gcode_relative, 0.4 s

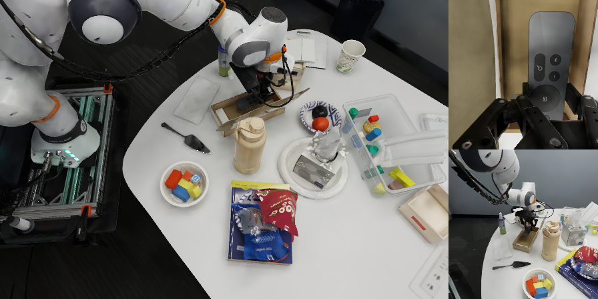R 635 150 71, -2 0 -100, -37 93 0, 48. Camera 468 -508 918, 3 46 -88, 100 -6 0

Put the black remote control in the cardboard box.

G91 G1 X-0.2 Y0.6 Z-25.6 A-0.2 B-0.3 C0.0 S37.6
